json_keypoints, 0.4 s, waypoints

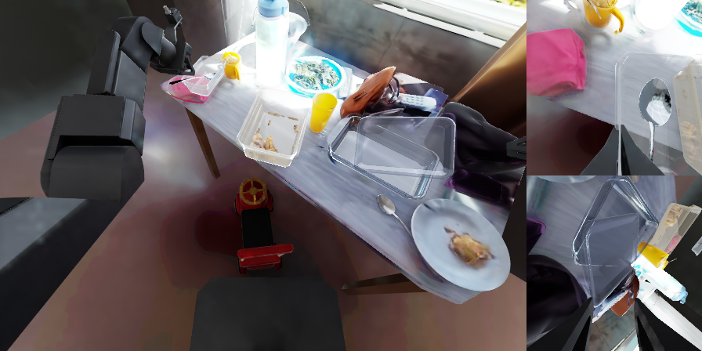R 496 -528 190, 38 64 -66, -9 74 67, 38. L 774 221 184, 47 -35 -81, -36 -91 18, 1. Base. Camera 217 23 558, 50 -1 -86, -1 -100 1
{"right": {"points": [450.5, -604.8, 269.3, 498.7, -548.9, 170.4, 493.6, -506.3, 208.8]}, "left": {"points": [717.7, 263.2, 281.4, 770.4, 211.5, 186.2, 778.2, 231.1, 182.3]}, "base": [0.0, 0.0, 0.000]}

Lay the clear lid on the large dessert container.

{"right": {"points": [479.6, -589.0, 191.8, 528.7, -534.6, 92.4, 523.0, -491.4, 130.0]}, "left": {"points": [717.6, 263.2, 281.2, 770.6, 212.2, 185.9, 777.8, 230.5, 182.2]}, "base": [-0.2, -0.2, 0.001]}
